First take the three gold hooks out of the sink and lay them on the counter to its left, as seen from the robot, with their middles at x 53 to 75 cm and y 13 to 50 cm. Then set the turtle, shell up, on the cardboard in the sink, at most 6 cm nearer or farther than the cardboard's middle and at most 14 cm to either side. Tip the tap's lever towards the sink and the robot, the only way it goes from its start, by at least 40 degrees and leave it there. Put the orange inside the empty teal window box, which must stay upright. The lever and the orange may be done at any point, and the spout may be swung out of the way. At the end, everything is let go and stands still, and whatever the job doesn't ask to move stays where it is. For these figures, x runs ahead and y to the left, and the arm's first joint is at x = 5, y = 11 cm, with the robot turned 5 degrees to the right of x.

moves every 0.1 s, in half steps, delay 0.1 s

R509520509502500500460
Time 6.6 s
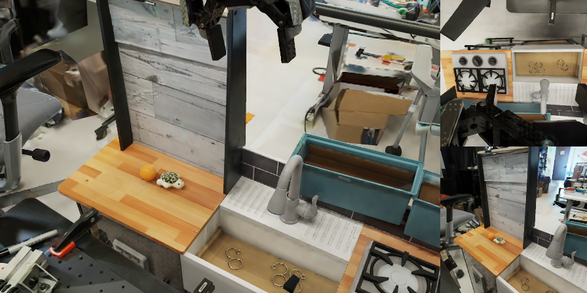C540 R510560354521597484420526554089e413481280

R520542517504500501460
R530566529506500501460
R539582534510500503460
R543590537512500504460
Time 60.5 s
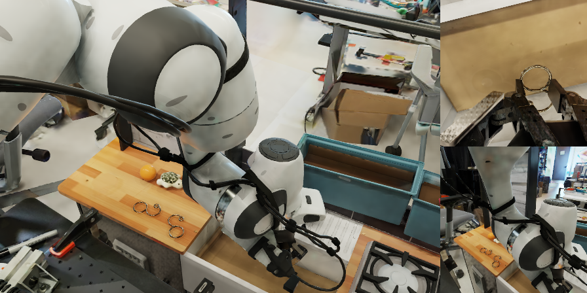C540 R531699386509599505429502570034e476544340

R429432517499516496490
R434436518499516496490
R438438523501518496490
R431438530501520494490
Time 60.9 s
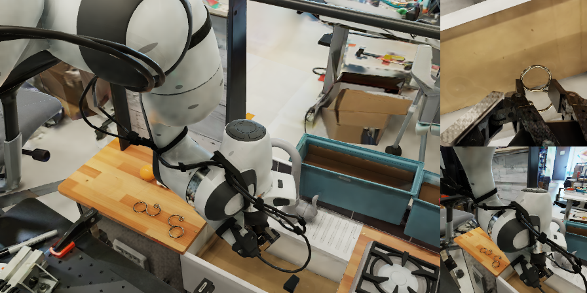C540 R519695393510599506435502576034e468538346

R442442523501516494490
R437440527501516494490
R435440530503518494490
R432438534503520494490
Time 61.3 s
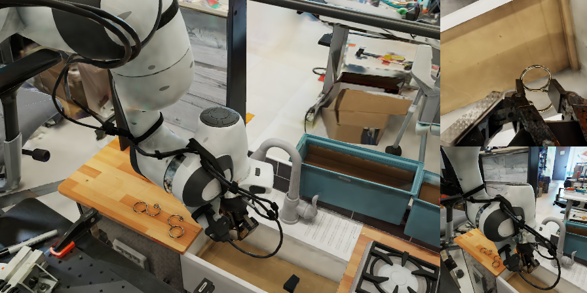C540 R509692400512599506441502581034e460535350

R443440526503516496490
R441442529501516496490
R439442531503518496490
R434444536503520496490
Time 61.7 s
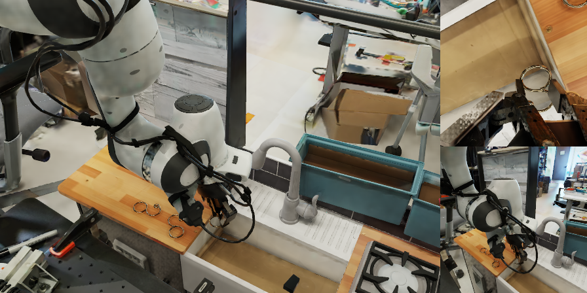C540 R500689407513599507447501585034e451533355

R441448527501516496490
R441458529501516496490
R445466528501516496490
R449472529500516498490
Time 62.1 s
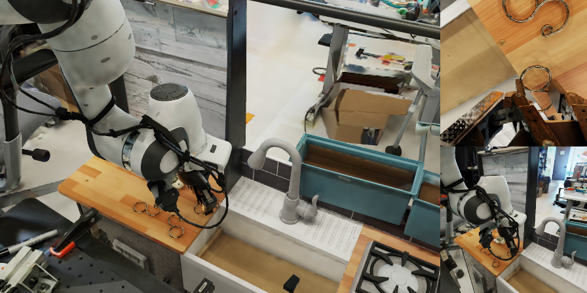C540 R491687414516598508454500589034e442533358

R460478520500514498490
R480492513498510500490
R495504507498508500490
R507510507498506500490
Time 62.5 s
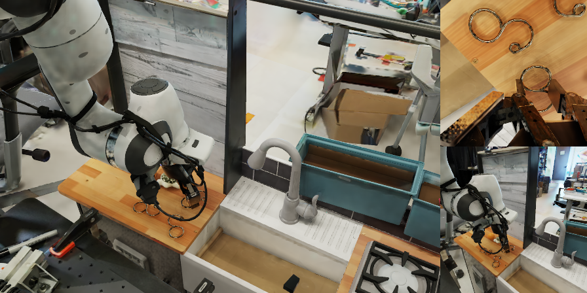C540 R484687418517598509459499591034e435533360

R511510508
R509506509
R508504511
R506496511
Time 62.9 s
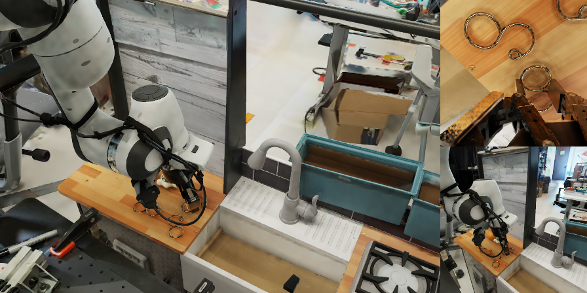C540 R484691418517598508460500592034e435537361

R506496511
R507496509
R505496507
R504496503
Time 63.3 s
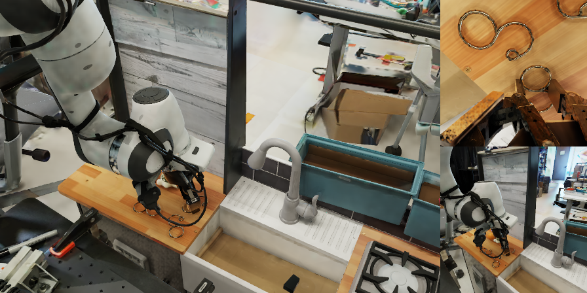C540 R484693419517598508460500592034e435539362

R504496503
R504496503
R504496503
R504496503498504500524
R504496501498504500524
R502496500498502500524
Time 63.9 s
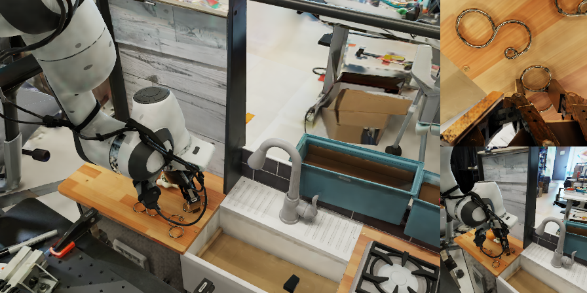C540 R484693420517598508461499592037e435539362

R500494498498500500518
R500492498498500500509
R500490500
R500488500
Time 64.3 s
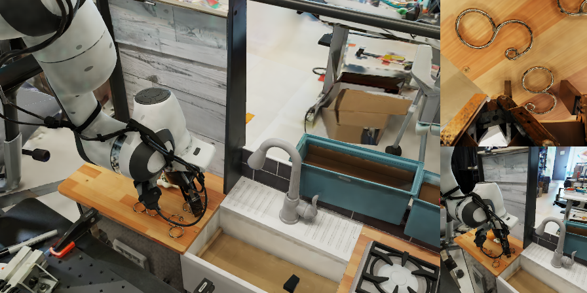C540 R485693420518598507461500592059e435540362

R498490502
R498492500
R498492500
R498492498
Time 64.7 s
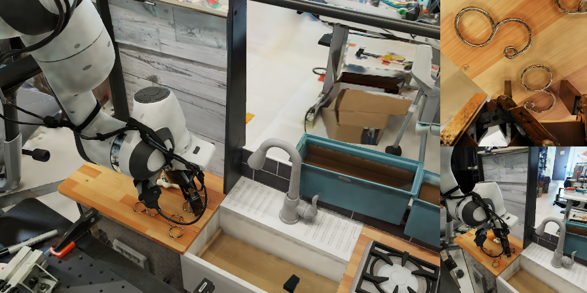C540 R485693420518598507461500592059e434540362

R498492498
R498494498
R498496498
R499498496
R499498494
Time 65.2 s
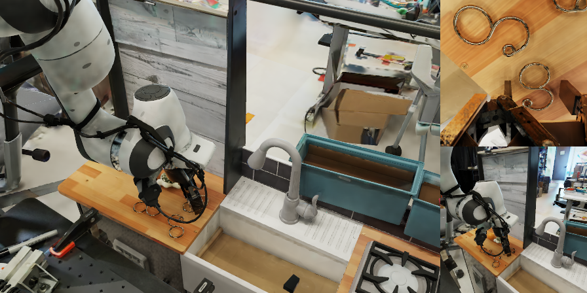C540 R485692420518598507461500592059e434539362

R499500494
R499500494
R499498496
hold
hold
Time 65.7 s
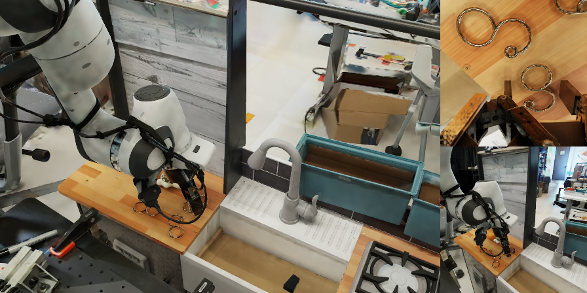C540 R485692420518598507461501592059e434539362

hold
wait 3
R496478497
R493454493500502500500
R476430509499518504500
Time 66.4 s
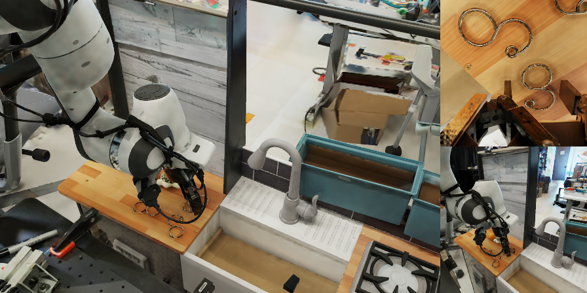C540 R485691419517598507462500592059e434537362

R460412524499532508500
R444422546497542510531
R436438563497544510531
R445462558497538506529
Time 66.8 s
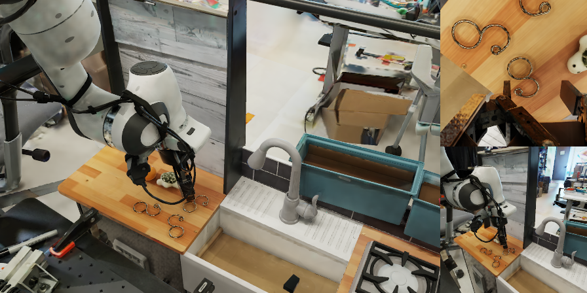C540 R480680423514599505475499597065e430530360

R456484562497534504520
R471498558497530504510
R479504556497528504500
R488510553498524502500
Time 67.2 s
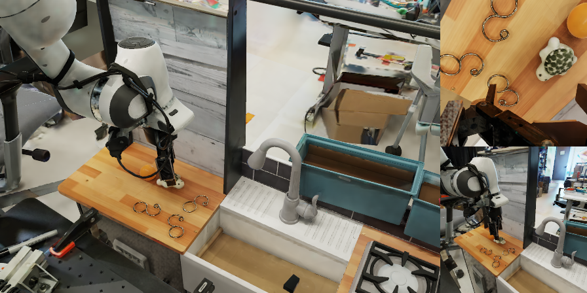C540 R471675430510599501492499600089e423528359

R490514549498520500500
R496518540498512498500
R497524536498510498500
R497528532498508498500
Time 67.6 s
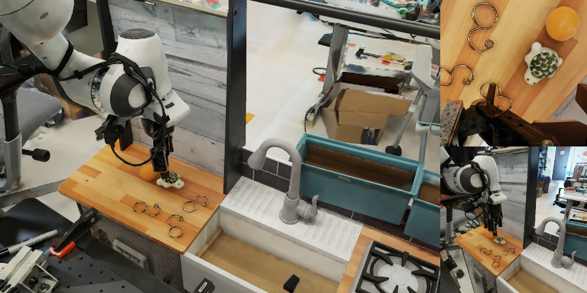C540 R469674434508600500501500600089e422529360

R499530532498508498500
R497530532498508498500
R497530534498508498500
R497528532500506498500
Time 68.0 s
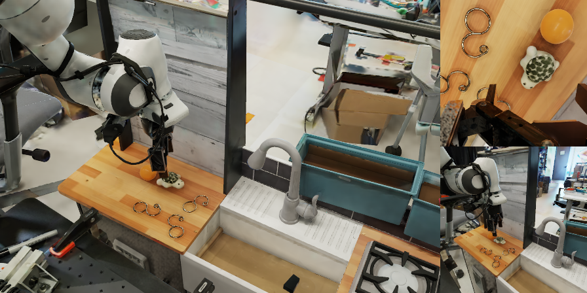C540 R468676436507600499504500600089e422532361

R497524530
R500522524
R499518522
R499518520
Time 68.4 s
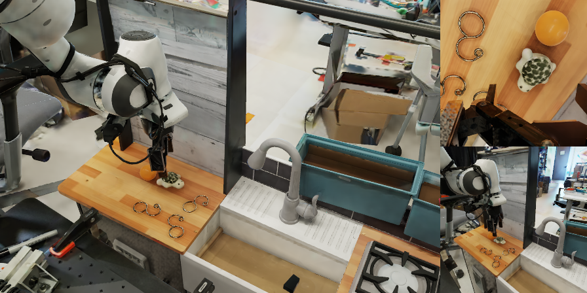C540 R468677437507600500506500600089e422533362

R499516518
R499516518
R502516516
R502512512
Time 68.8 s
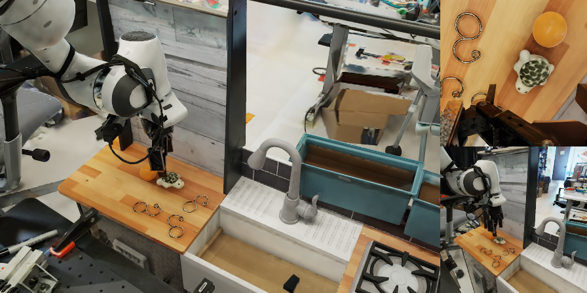C540 R467678439507600500506500600089e421535362

R503506509
R503502505
hold
R502494498
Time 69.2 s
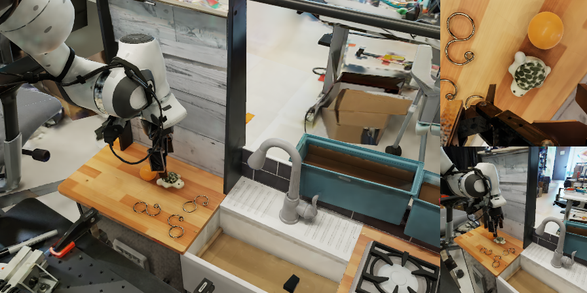C540 R468680440509600499506500600089e420537363

R501496496
R499496496
R497496495
R497496495
R497496495
R497496495
R497496495
R497522495
R497542495
R496556497
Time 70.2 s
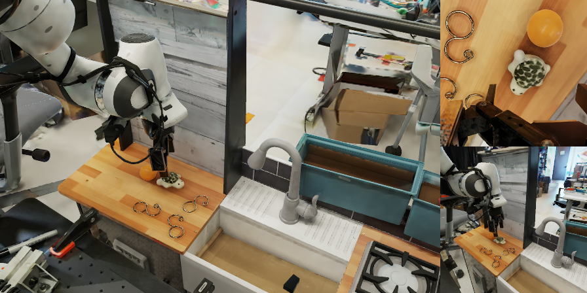C540 R468680440509600499507500600089e421538363

R500564500
R505552509
R509548518
R511542522
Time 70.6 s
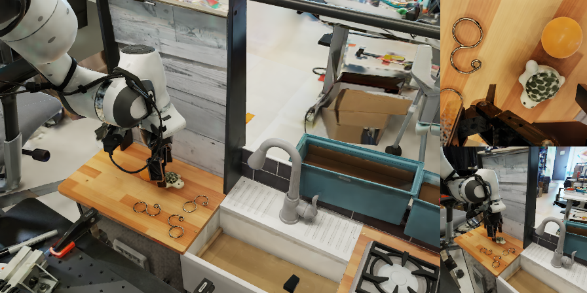C540 R467686437507600497507503600089e421541364

R511540522505500497500
R511538522505500497500
R511536522507500497500
R511534522507500497500
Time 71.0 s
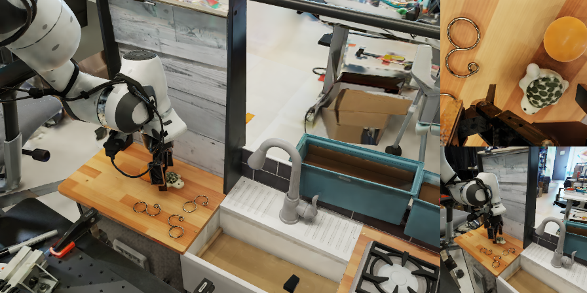C540 R467689437508600496507503600089e421544365

R511532520506500499500
R509526520506500499500
R509522520506500499500
R507518519507500497487
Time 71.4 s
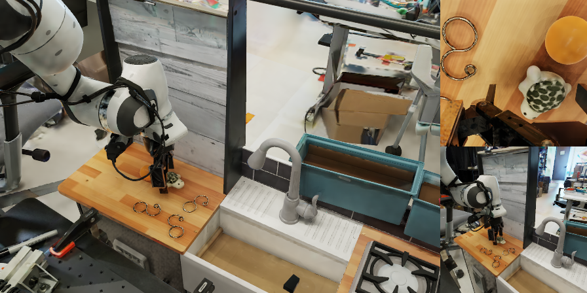C540 R467691437508600496507503600089e422546365

R507516519507500497487
R507516519507500497489
R507516517507500497500
R506516515
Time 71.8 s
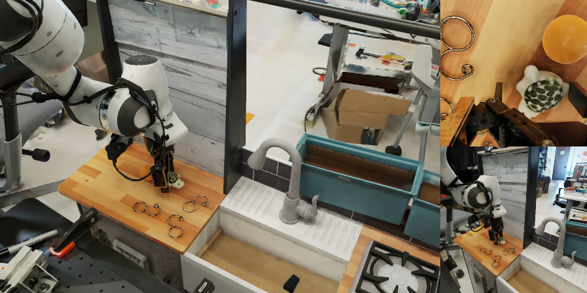C540 R468692438508600497507502600076e422547366

R505512509
R503506507
hold
hold
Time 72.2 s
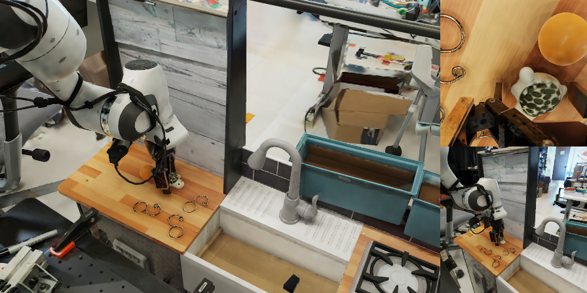C540 R468694440509600499507500600076e423549366

R498496500
R498498498
R499498496498500502492
R499498496498500502492
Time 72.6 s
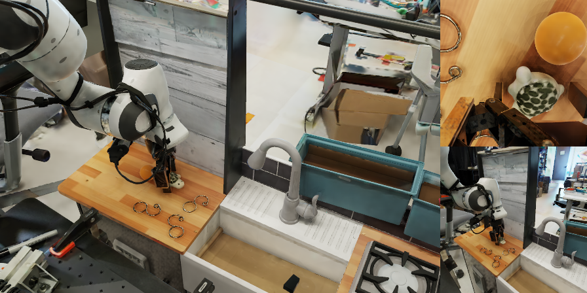C540 R468694440509600500507500600076e423549366

R499496496498500502486
R499494496498500502492
R497492495498500502460
R497490495498500502460
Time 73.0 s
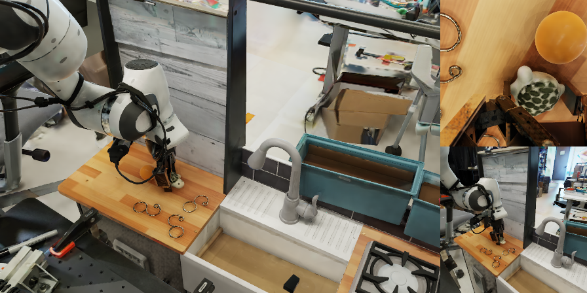C540 R468694440509600500507500600060e423549366

R497490495498498502460
R495492493498498502460
R495492491498498502460
R497492491498498502460
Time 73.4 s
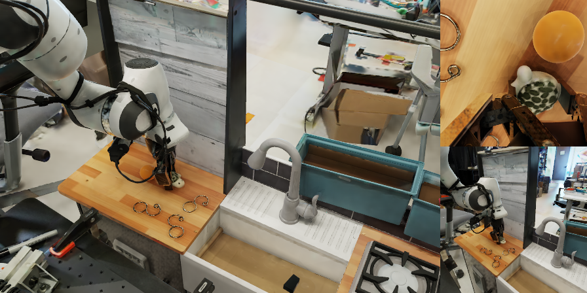C540 R469693441509600500507500600051e423549366

R497492491
R497492491
R497492491
R497492491
R497492491
R497494491
R499496494
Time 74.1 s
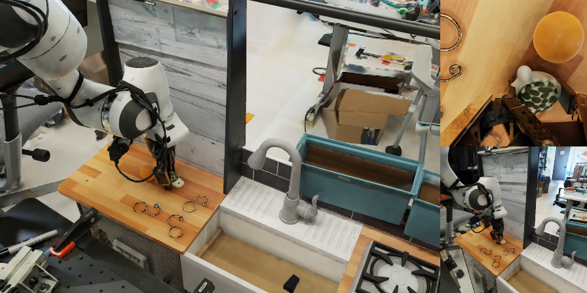C540 R468693440508600499507500600051e423548366

R499498496
hold
hold
hold
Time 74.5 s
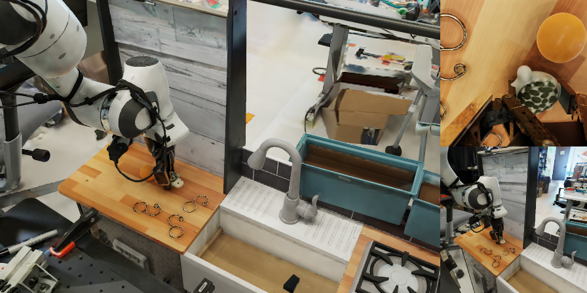C540 R468692440508600499506501600051e423547366

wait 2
R504478499
R505456495
R520448473498492500490
R536446449498484502490
R544454434496480501490
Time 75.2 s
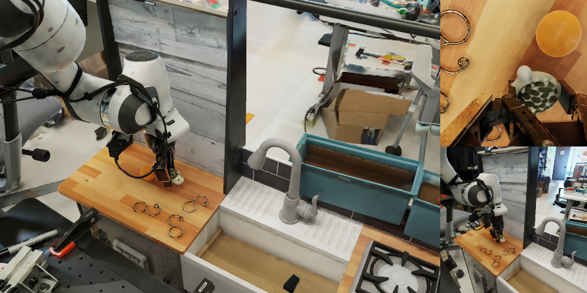C540 R469688439508600499504501600051e424543365

R553470421495478503490
R553482419497476504490
R553492419500474502490
R542496438502478500490
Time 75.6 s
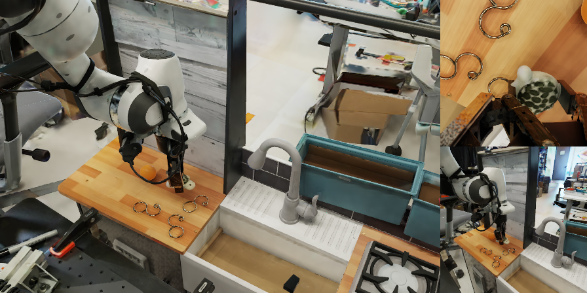C540 R477684428506600496492505600051e429536362

R544498440502478500490
R549498441502476500490
R558498436500474502490
R552498449500480500490
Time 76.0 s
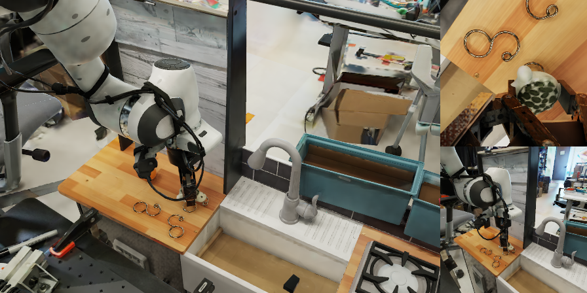C540 R483684417504600495480506598051e436532359

R560498451502480500490
R566500451502478500490
R573502446502474500490
R563502457502480500490
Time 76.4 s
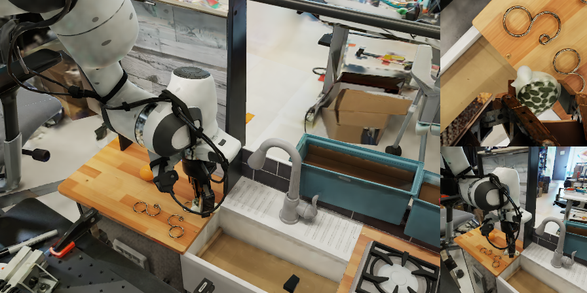C540 R491684409502600494468507595051e443530356

R569504458500480500490
R573508461500478500490
R579510457500476500490
R568510468500480500490
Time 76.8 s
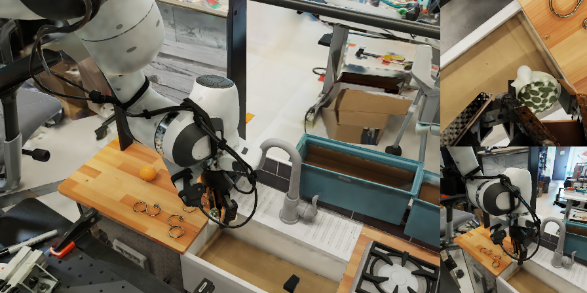C540 R501685401501600493457507590051e450530353

R567528470500480500490
R565546473500478500490
R569564474498474502490
R559564485498480500490
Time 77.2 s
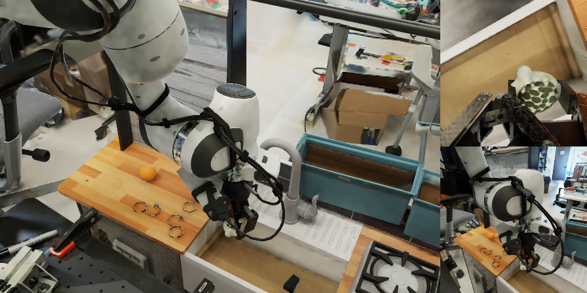C540 R509686394500600492446507584051e457531350

R552584490498482500490
R541598496498484500490
R534606501500482500490
R532602503500484498490
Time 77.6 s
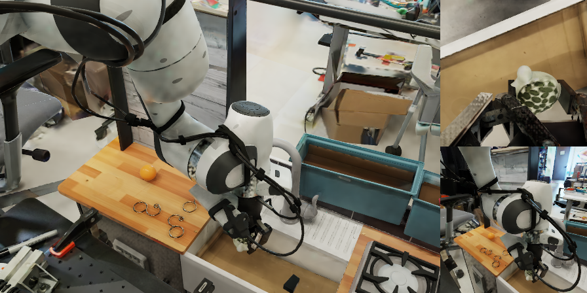C540 R514694390499600490438507578051e462537349

R530594505501490496490
R529582508503496494490
R526572512503498494490
R524564512503500494490
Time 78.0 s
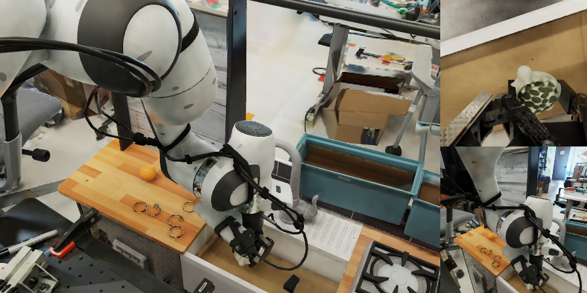C540 R515704389498599489434507574051e465545350

R524556512503500494490
R525552510503500494490
R523548508503502494490
R523548508503502494490
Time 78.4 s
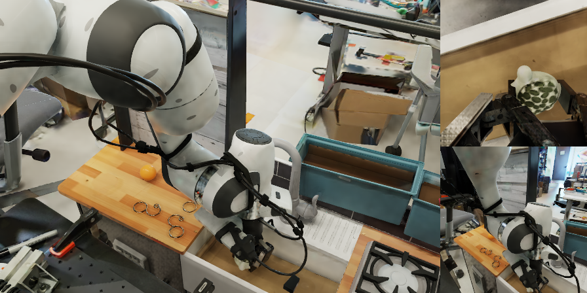C540 R515708389498599489433507574051e466550351

R521548507503502494490
R521544507503502494490
R521538507505502495490
R521532507505502495490
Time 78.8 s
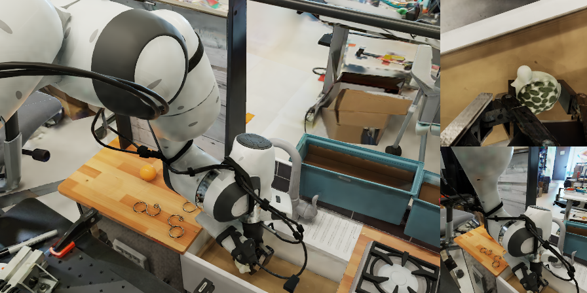C540 R515711389498599489433507574051e466552351

R521528507503502494490
R519526507503500494490
R519526507503500494522
R516526504503500494522
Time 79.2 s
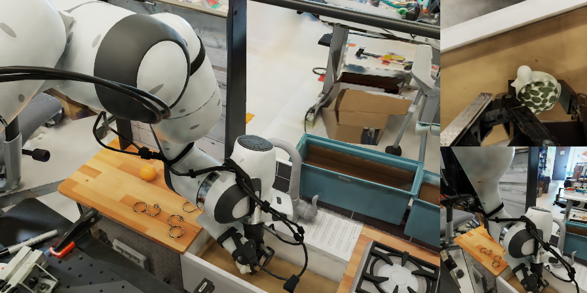C540 R516712389498599489434507574051e467554350

R512520502501500494522
R508512499501500496515
R506502501500500498507
R504496501
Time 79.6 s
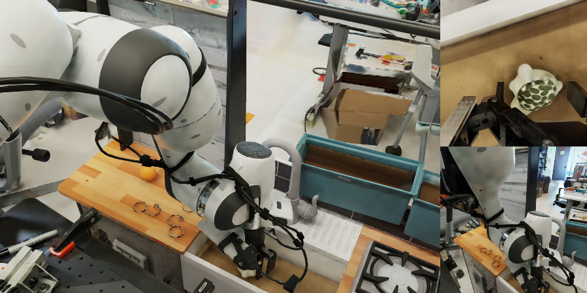C540 R517716390500600491433507574073e467557351

R502492500
R498492498
R496494497
R494494497
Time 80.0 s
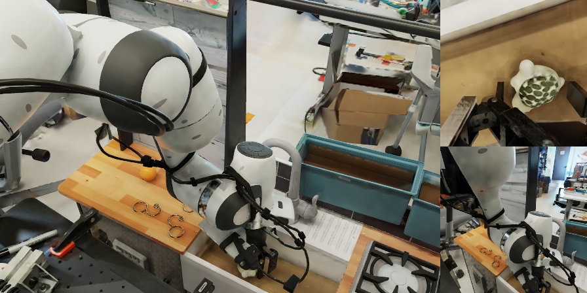C540 R518715390501600491433507574073e467558351

R494494497
R494494497
R494494497
R494494497
R497494495
R497494495
R497496495
R497496495
R497498495
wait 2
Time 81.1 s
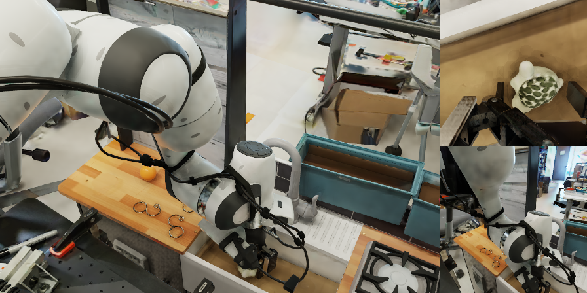C540 R518715390501600491433508574073e467557351

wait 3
R502476500500496498500
R504452499501492496500
R512432500502478488500
R518418501503464482500
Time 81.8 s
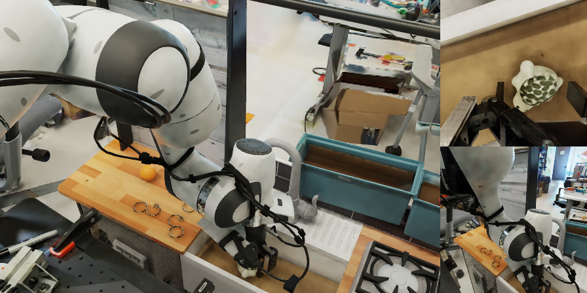C540 R518712390502600490433508573073e466554351

R522416499506454477495
R522418499506448475500
R525422498506446475500
R527424498506446475500
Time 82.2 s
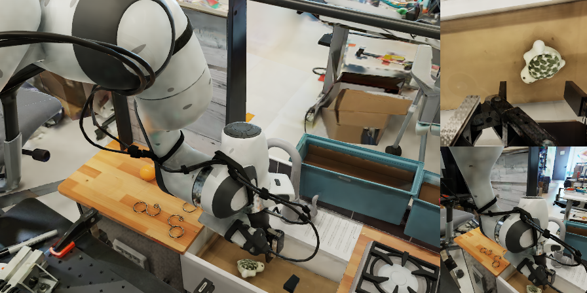C540 R522701391514599494421515559068e463545352

R528424500506444477500
R530424503506444477500
R531422507506444477500
R531422509506444475500
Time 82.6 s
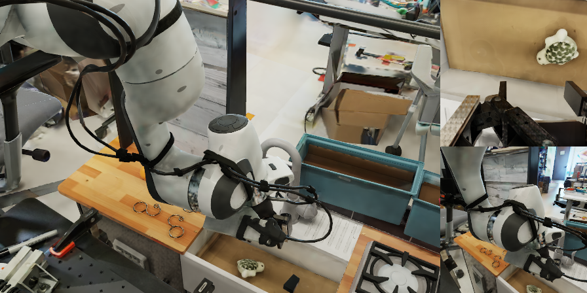C540 R527690391527596501411525538068e460538351

R531424511506444475500
R531424511506444475500
R530426513504444474500
R532426513504444474500
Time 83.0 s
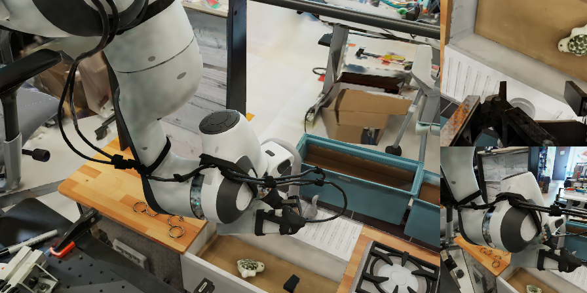C540 R533679391537592512408535516068e458532350

R536428518504444474500
R537428520506444475500
R544436527506444475500
R550444530506444475500
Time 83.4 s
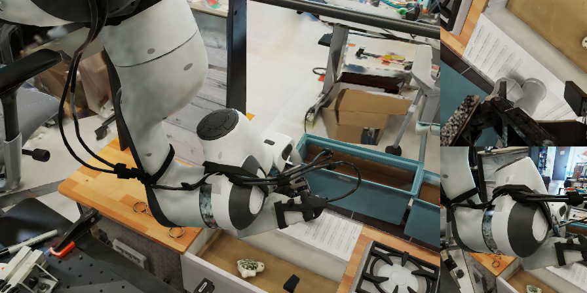C540 R538669393544587524412547494068e459529348

R544468531505456481500
R540490530504468486500
R531504533503478490500
R527514538503482492500
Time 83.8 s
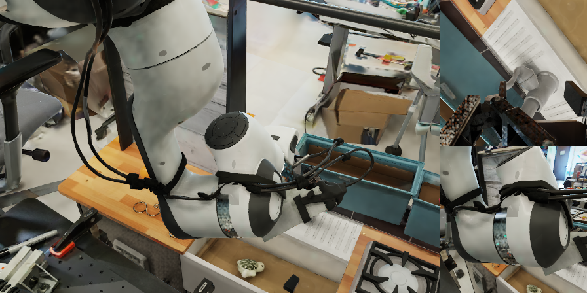C540 R543664394546583532418553480068e461529346

R524520540505484493500
R522526540505484495500
R525528536505486495500
R523524534505486495500
